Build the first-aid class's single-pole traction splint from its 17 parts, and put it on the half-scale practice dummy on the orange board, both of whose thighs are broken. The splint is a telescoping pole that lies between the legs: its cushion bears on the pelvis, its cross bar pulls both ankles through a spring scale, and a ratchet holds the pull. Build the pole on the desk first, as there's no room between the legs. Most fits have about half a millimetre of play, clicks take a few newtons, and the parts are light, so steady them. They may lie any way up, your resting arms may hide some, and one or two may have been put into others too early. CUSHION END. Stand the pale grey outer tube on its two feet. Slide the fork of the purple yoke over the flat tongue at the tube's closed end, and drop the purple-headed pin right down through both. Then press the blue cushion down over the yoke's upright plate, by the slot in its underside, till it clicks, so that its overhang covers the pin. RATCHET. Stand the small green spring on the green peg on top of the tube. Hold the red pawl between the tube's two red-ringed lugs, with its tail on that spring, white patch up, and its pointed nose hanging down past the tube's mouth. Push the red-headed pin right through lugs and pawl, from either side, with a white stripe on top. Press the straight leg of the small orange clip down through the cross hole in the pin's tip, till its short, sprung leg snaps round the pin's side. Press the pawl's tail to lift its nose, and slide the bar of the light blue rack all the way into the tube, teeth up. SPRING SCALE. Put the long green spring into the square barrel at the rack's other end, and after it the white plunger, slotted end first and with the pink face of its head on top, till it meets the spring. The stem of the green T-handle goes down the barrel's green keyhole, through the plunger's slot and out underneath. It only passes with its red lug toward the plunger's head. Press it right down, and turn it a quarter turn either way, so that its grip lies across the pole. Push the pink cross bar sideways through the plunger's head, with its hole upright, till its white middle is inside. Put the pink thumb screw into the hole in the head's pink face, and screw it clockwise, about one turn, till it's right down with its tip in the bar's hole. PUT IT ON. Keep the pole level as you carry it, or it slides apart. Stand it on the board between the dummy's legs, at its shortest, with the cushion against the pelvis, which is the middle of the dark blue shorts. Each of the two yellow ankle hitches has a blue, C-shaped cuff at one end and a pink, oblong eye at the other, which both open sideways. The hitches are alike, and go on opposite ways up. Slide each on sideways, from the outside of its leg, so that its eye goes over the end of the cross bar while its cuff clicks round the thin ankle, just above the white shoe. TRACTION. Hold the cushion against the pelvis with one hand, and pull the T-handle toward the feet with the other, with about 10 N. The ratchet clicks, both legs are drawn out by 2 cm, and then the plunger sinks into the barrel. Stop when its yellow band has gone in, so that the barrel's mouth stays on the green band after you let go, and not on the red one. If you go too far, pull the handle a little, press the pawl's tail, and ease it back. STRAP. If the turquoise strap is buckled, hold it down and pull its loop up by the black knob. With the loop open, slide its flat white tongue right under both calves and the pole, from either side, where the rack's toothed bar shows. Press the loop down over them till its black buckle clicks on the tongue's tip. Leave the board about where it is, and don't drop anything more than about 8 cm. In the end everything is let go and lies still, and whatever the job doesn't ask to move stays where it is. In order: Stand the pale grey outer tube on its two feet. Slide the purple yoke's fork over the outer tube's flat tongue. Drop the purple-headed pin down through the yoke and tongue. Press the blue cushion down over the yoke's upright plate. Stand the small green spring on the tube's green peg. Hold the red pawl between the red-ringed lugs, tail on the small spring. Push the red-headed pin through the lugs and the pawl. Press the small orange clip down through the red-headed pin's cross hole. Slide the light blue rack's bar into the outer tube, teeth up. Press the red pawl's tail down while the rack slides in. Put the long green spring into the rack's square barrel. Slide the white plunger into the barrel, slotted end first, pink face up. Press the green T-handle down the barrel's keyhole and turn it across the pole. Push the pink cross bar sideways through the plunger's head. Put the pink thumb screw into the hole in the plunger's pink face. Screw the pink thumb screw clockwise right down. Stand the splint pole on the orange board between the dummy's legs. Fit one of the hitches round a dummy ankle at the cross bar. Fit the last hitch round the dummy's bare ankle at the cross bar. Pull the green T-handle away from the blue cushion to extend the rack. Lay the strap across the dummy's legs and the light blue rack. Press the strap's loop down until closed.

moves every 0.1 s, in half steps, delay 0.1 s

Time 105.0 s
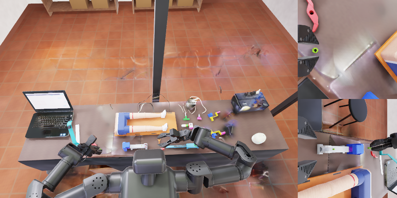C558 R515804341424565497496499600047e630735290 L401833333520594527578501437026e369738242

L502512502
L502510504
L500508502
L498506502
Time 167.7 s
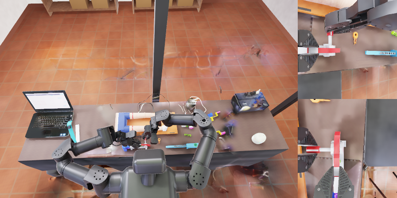C558 R491824353474596493404474494016e584727341 L482820340556582504506501400012e375749296

R501500486
R501500486
R501500490
R500500492
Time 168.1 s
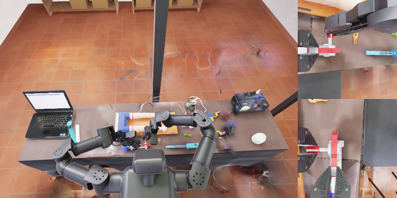C558 R491824352474596493404474494016e584727340 L482820340556582504506501400012e375749296

R501500490
R501500488
R501500486
R501500488
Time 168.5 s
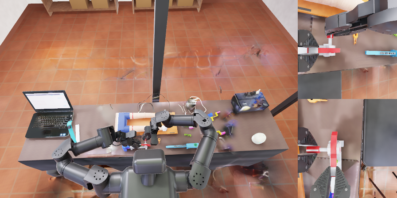C558 R491824351474596493404474494016e585727340 L482820340556582504506501400012e375749296

R501500488
R501500488
R501500488
R501500488
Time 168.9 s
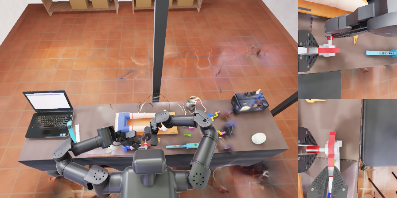C558 R491824350474596493404474494016e585727340 L482820340556582504506501400012e375749296

R501500490
R501500488
R501500488
R501500488
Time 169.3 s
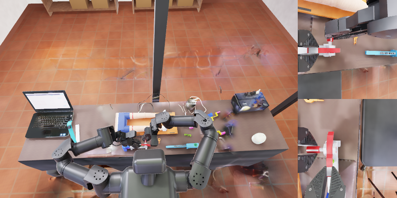C558 R491824349474596493404474494016e586727340 L482820340556582504506501400012e375749296

R501500488
R501500488
R501500488
R501500488
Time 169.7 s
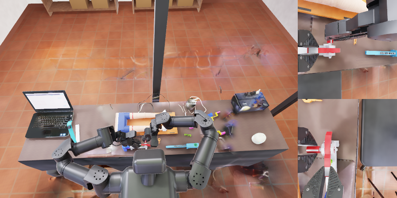C558 R491824348474596493404474494016e586727340 L482820340556582504506501400012e375749296

R501500490
R500500492
R500500494
R500500496
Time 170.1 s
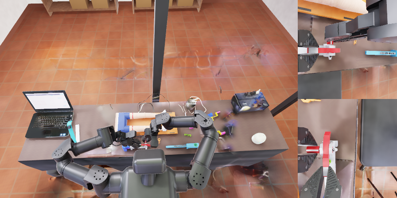C558 R491824347474596493404474494016e586727340 L482820340556582504506501400012e375749296

R500500496
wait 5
R500500500500500500514
R500500500500500500509
R500500502500500500507
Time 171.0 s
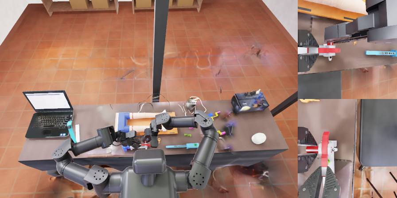C558 R491824347474596492404474493022e586727340 L482820340556582504506501400012e375749296

hold
R500500504
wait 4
R504484502
R506470502
R508446504
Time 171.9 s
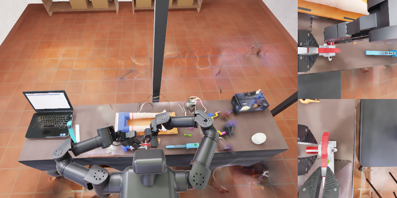C558 R492821347474596492404474494023e587725339 L482820340556582504506501400012e375749296

R512432505
R508418506502500502532
R504410506502500502532
R500442504502500502524
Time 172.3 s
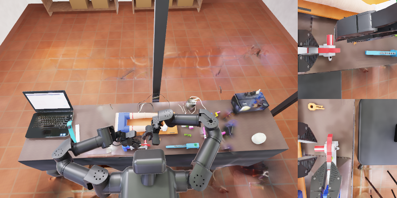C558 R494807347474596492404474494046e590720337 L482820340556582504506501400012e375749296

R500478504502500502509
hold
hold
hold
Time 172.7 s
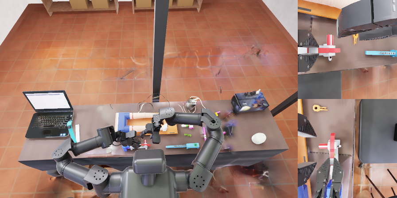C558 R494804348473596493404473494054e591718337 L482820340556582504506501400012e375749296

hold
L500500500502500500514
L500500500502500500509
L500500498500500498507
L502500494
L500500496
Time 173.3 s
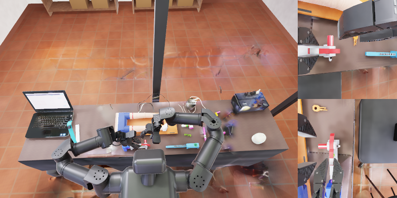C558 R494804348473596492404473494054e591718337 L482820340557582505506502400020e375749296

hold
hold
hold
hold
L494488498
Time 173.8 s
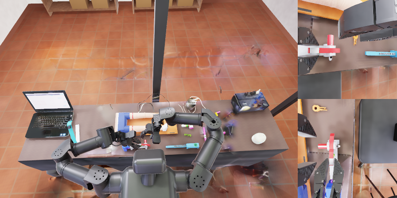C558 R494804348473596492404473494054e591718337 L482820340557582505506502400020e374748295

L488474497
L478452503
L470438504
L478424507504500502536
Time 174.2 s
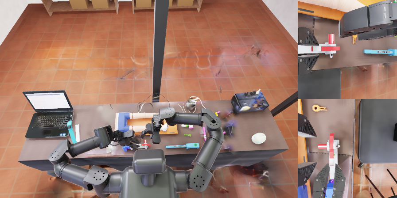C558 R494804348473596492404473494054e591718337 L478812339557582504506501400020e373745293

L488416505504500502536
L498446506504500500527
L498480508502500500511
hold
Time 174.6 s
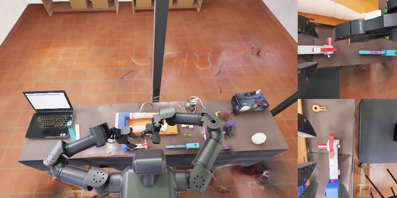C558 R494804348473596492404473494054e591718337 L476802339557582504505501400054e371741291

L498498504
L498500504
L500500504
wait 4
R532532508503504490500e508512498
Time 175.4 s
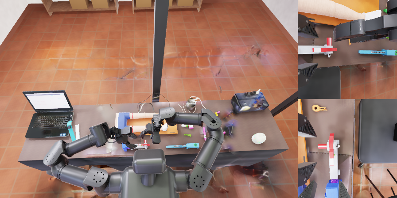C558 R494804348473596492404473494054e593719336 L476802339556582504506501400055e371741292

R605598522510510470500e529542490
R661644521512516455500e545566480
R638620502506514462500e539558480
R563556489499506484500e519528489
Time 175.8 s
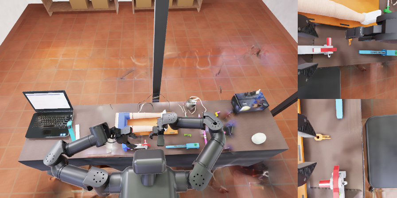C558 R519825352497600501400497501054e597725334 L476802339556582504506501400055e371741292

R514514495
hold
hold
hold
R500512500500500500477
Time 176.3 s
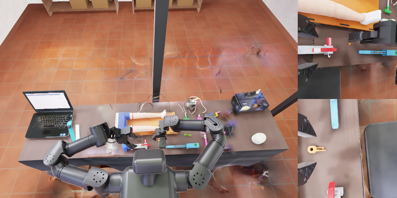C558 R520827351498600501400498501054e599728333 L476802339556582504506501400055e371741292

R500520502502500500477
R500526500500500500482
R500526498500498500493
R500520498
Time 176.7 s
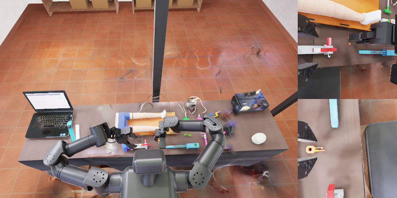C558 R521831352498600502400498501032e598730333 L476802339556582504506501400055e371741292

R500518498
R498518500
R500520498
R498514498
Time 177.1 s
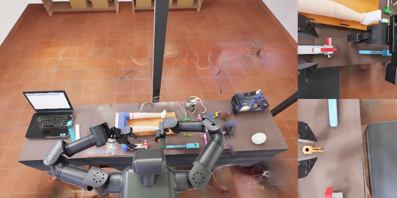C558 R521834351498600501400498501032e598731334 L476802339556582504506501400055e371741292

R500512500
R498512502
R500510500
R498506498
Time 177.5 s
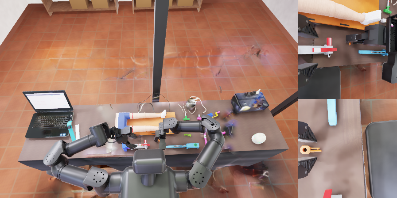C558 R521836351498600501400498501032e597732334 L476802339556582504506501400055e371741292

R498504500500500500484
R498502500500500500484
R500502500500500500488
R500502500500500500495
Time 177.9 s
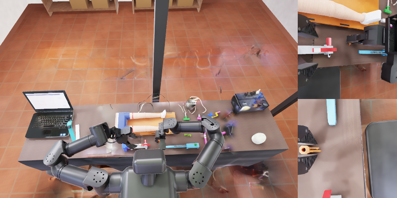C558 R521836351498600501400498501019e597732334 L476802339556582504506501400055e371741292

hold
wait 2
R500500500500500500490
R500500500500500500490
R500500500500500500491
